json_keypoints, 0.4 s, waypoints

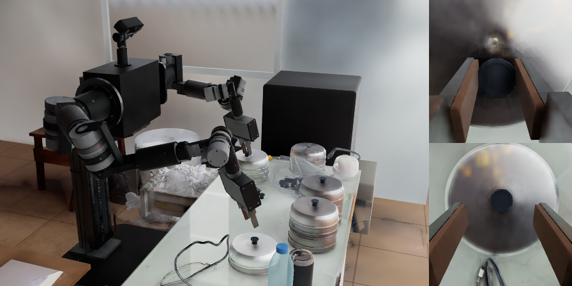R 692 -509 148, 24 24 -94, 71 -71 -1, 44. L 511 79 127, 15 27 -95, 88 -47 0, 23. Camera 1021 -1742 852, -32 88 -34, 94 34 0
{"right": {"points": [663.4, -538.1, 260.5, 669.3, -486.3, 147.8, 714.3, -531.2, 147.4]}, "left": {"points": [492.6, 46.3, 240.8, 529.3, 68.8, 126.8, 491.7, 88.9, 126.7]}}

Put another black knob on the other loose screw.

{"right": {"points": [663.2, -538.7, 260.6, 669.0, -486.5, 148.1, 714.2, -531.8, 147.5]}, "left": {"points": [492.6, 46.4, 238.2, 519.3, 74.3, 124.1, 501.6, 83.8, 124.1]}}
